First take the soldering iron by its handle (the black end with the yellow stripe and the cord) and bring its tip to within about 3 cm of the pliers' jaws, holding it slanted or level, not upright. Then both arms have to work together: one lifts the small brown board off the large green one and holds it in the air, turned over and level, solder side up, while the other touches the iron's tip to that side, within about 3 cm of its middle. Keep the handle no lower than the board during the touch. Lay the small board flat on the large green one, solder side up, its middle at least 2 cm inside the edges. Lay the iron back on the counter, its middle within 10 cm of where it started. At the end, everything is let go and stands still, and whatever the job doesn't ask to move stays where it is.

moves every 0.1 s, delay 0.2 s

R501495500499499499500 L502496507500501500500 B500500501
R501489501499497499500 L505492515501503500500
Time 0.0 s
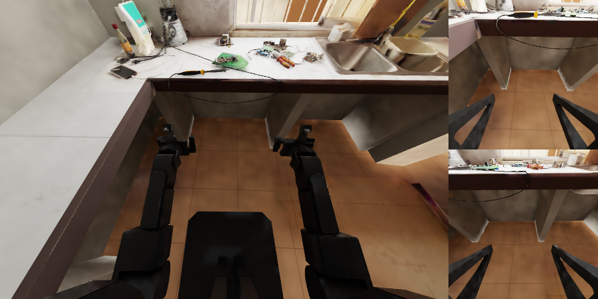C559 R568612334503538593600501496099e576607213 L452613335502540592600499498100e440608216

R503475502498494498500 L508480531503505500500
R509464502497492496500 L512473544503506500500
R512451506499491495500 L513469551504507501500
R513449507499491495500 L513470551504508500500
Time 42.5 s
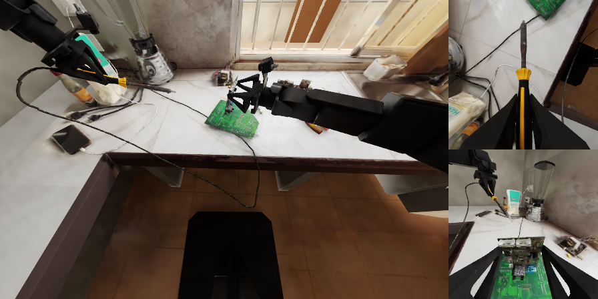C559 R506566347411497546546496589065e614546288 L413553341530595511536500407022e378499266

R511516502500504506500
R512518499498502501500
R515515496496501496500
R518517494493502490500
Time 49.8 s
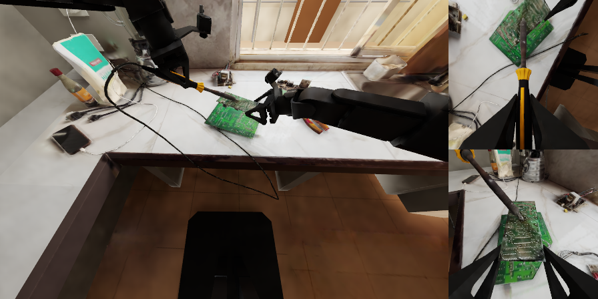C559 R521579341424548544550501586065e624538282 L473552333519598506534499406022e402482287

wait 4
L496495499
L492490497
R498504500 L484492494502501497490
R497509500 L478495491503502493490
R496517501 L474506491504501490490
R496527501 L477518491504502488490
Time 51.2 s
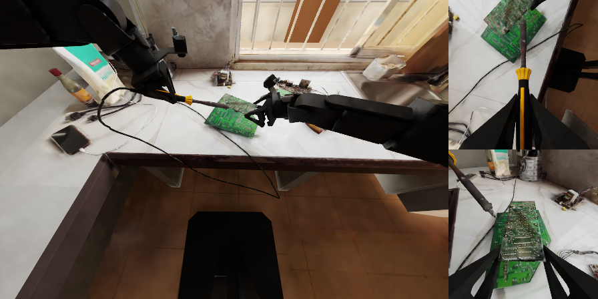C559 R521585343424546546551499586065e622541283 L463562326536593507523499403022e388493278

R494524497 L482523492503502488490
R494520496e494513500 L481524493503501487490
R496516497e495512500 L480524495502500489490
R496513497 L479525496502500490490
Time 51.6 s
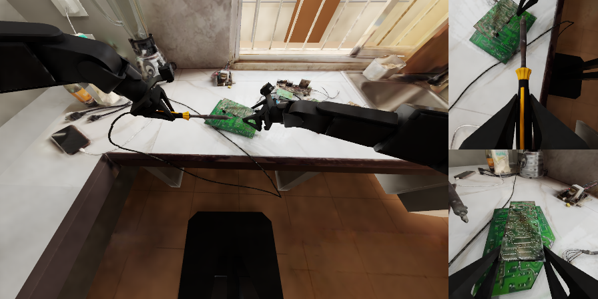C559 R521591343424547545551499586065e620544283 L460574320553585507514499401022e381503272

R496507500 L480526500504500489490
R495505500 L481521501502499491490
R494504499 L482521502501498494490
R494504498 L485517506503498495490e494516492
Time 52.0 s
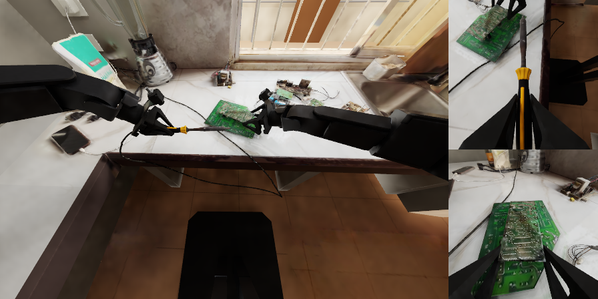C559 R521594343424548545551500586065e620546283 L455586316565576504508498400022e378511269

R495504498 L486515505502497495490e495516492
R495504498 L487511505502497496490
R495504498 L487507507502497498490
R496503498 L489505508502497499490
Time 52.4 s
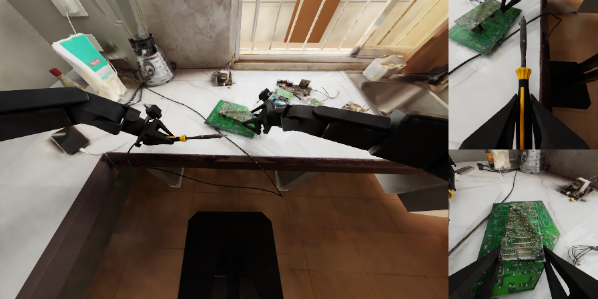C559 R521594343424548545551500586065e620546283 L453593315570571504506500400022e377516268

R498501499 L490506506501497499490
L492504506501497499490
L492504507501498499490
L493502507
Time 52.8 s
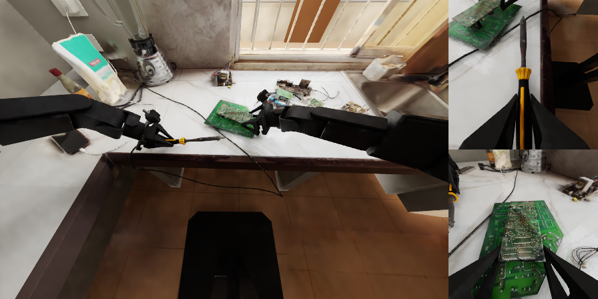C559 R520595342424547544550500586065e619547284 L452597314571570504506500400022e377518268

L492503508502497500490
L494502507502497500490
L494501506
L495498507
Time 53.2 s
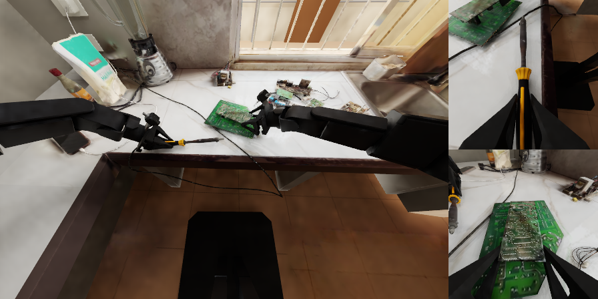C559 R519595342424547544550500586065e619547284 L451599314571570505506501400022e377519268

L495497507
L495497507
L495497507
L495497507
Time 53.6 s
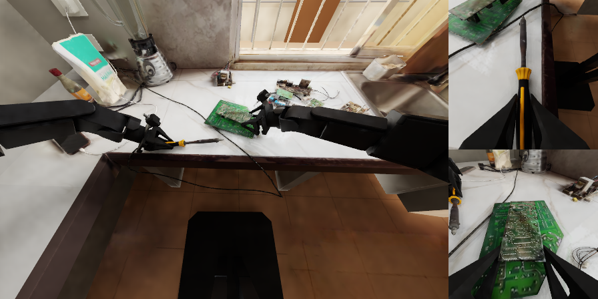C559 R519595342424547544550500586065e619547284 L451599314571570505506501400022e377519268

L495497506
L497497504
L499498503
L500498502
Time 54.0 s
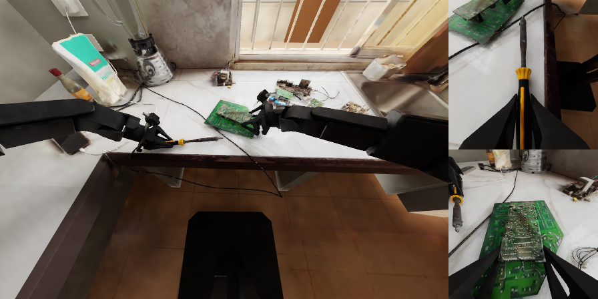C559 R519595342424547544550500586065e619547284 L450599316571570506507502400022e377519268

hold
hold
R500500500500500501525 L500498501500500500519
R500501500500500501525 L500497501500500500519
R501501500500501500518 L499497501500500500532
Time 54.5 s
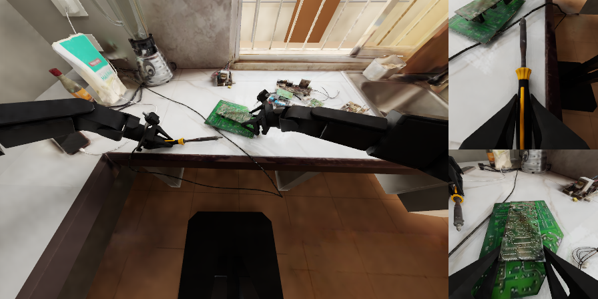C559 R519595342424547544550500587070e619547284 L450599316571570507508502400022e377519268

L499498499500500500518
R502496498 L499494500500500500511
R504492496 L499491499
R513482493 L497479500
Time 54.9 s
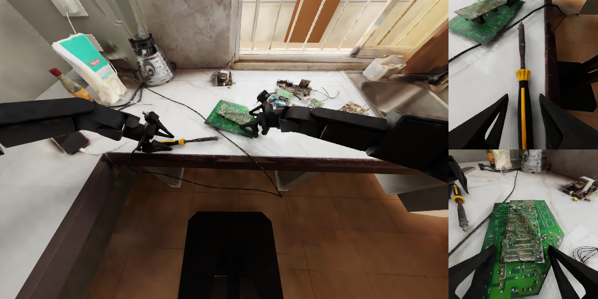C559 R519595342424547544550500586087e620547283 L450598316571570506507502400054e376519267

R518473489499500499500 L493469500
R530463488499501497500 L487461501
R533454490500501496500 L485457497
R531448488501500496500 L482458497
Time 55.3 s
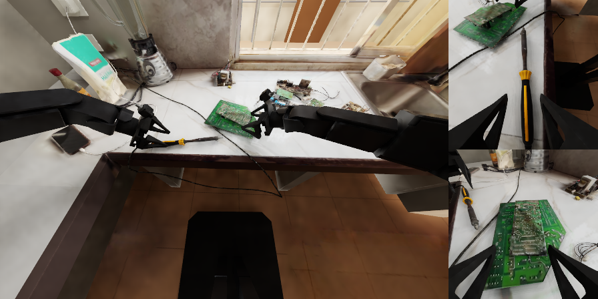C559 R524591337425551542550504586087e624543280 L447589317571570506508501400055e375515264

R529450486500500495500 L481459498
R523462488500500496500 L486469499
R516470493502500498500e513487483 L489478500
R509484495e507496490 L495490498
